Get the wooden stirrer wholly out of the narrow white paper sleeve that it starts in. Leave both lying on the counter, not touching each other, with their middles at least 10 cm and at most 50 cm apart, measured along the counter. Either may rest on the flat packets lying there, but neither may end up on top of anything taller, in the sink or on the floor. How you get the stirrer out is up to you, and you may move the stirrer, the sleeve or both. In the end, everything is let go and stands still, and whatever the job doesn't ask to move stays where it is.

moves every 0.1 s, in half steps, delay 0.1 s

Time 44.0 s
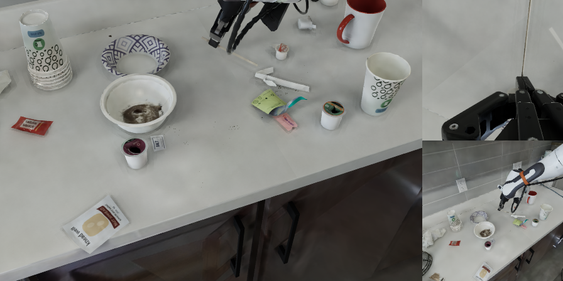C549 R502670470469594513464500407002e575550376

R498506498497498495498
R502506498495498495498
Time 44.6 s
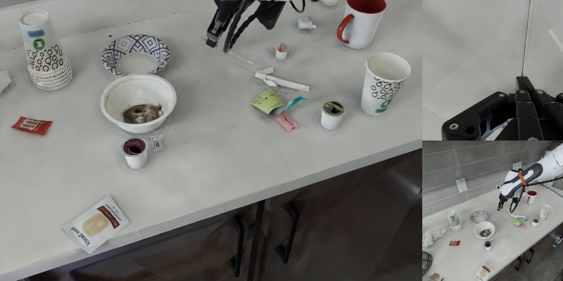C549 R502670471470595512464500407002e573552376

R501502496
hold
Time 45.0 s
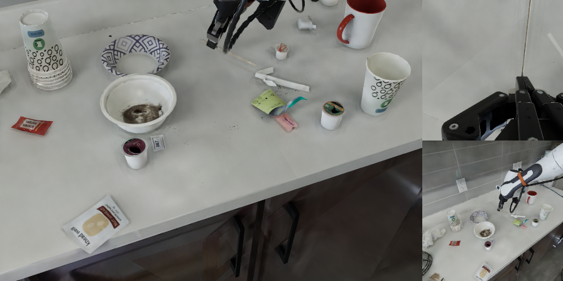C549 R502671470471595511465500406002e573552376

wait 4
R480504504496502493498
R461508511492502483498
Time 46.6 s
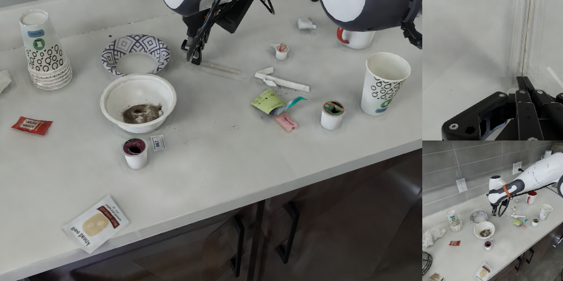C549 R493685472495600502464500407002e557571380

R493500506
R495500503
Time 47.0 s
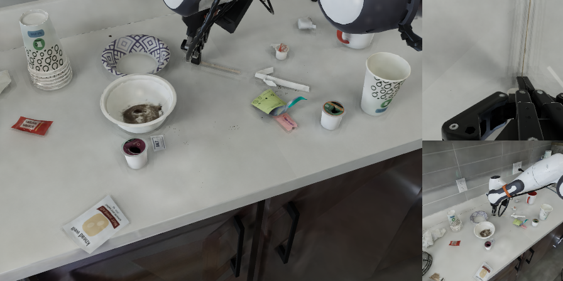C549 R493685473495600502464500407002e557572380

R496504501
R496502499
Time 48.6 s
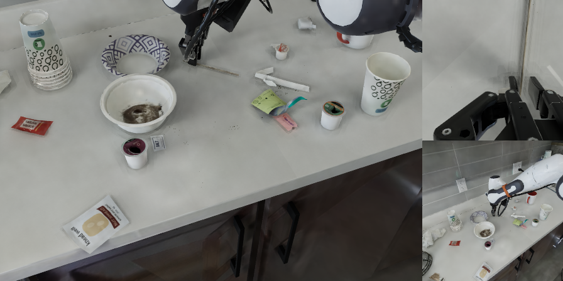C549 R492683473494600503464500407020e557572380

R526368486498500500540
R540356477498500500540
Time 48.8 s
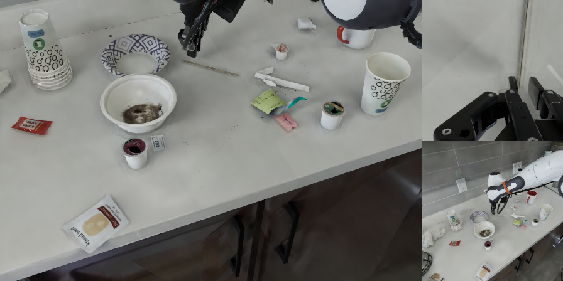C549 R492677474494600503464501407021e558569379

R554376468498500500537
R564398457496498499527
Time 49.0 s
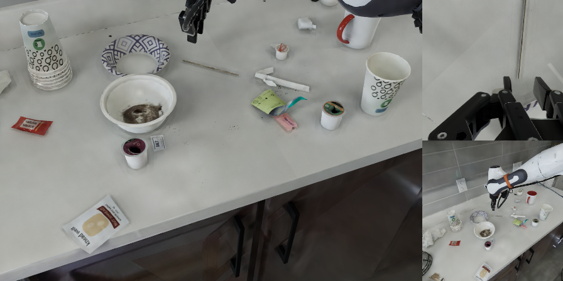C549 R493666475494600504463501407036e560564377

R562432454496498499518
R554458455496496501510
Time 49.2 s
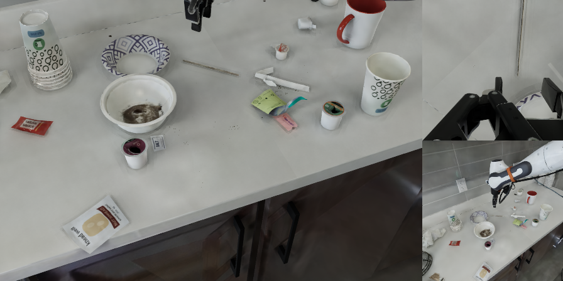C549 R497658475495600504463501407054e562558375

R538478459
R523490466
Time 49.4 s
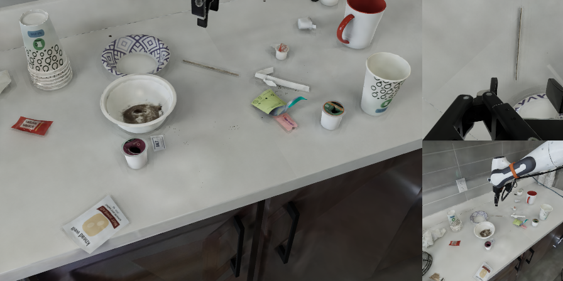C549 R500655473495600503463501407060e564554374

R514494472
R507496478
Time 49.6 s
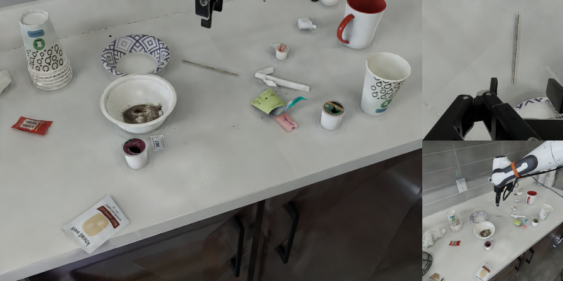C549 R502655472496600502463501407060e565552373

R506496482
R507494484
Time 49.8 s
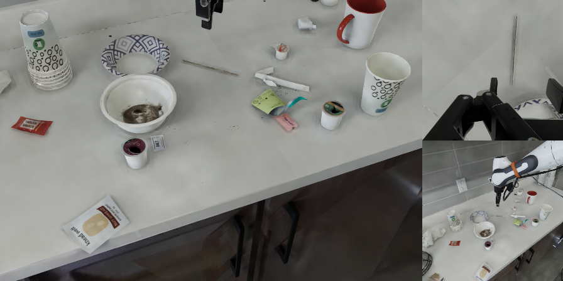C549 R502655471496600502464500407060e565552373

R505494487
R506498489
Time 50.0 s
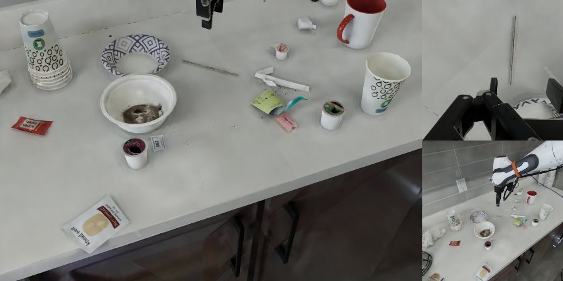C549 R502654470495600502464500407060e565551372

R504504491
R501506496
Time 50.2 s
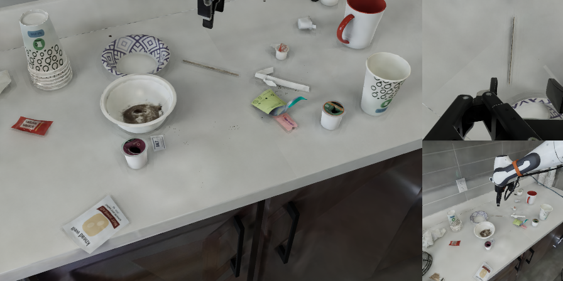C549 R503653470494600502464500407060e566549371

R500506500
R498504502
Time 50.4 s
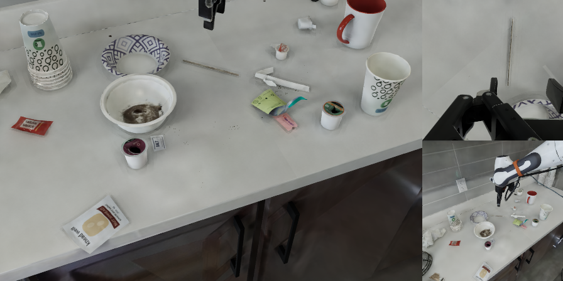C549 R503654469494600502464500407060e566549371

R497502505
R497500505
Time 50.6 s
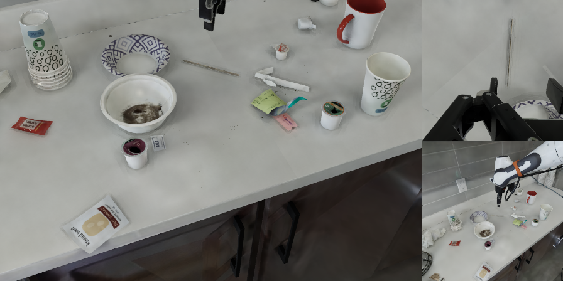C549 R503654469494600502464500407060e566549371

R497500505
R497500505
R497500505
R497500505
R497500505
R497500505
R497500505
R498502502
R498502502
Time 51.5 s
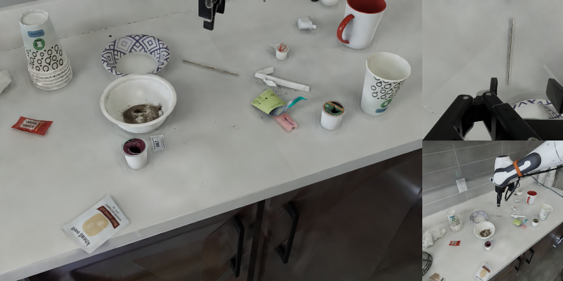C549 R503654469494600502464500407060e566549371

R498504502
R498504502
R498504502
R500504500
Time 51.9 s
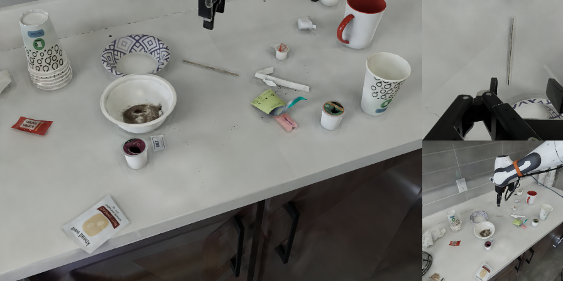C549 R503654469494600502464500407060e566549371

hold
hold
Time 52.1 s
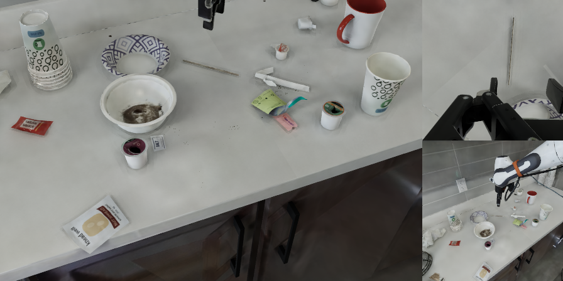C549 R503654469494600502464500407060e566549371

hold
hold
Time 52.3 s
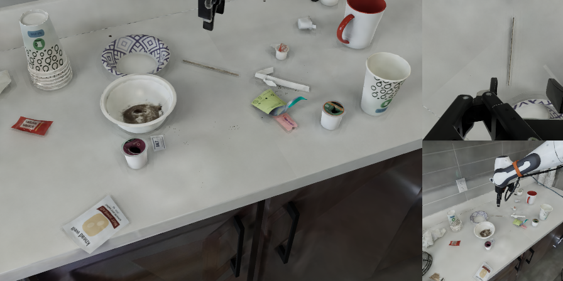C549 R503654469494600502464500407060e566549371

done
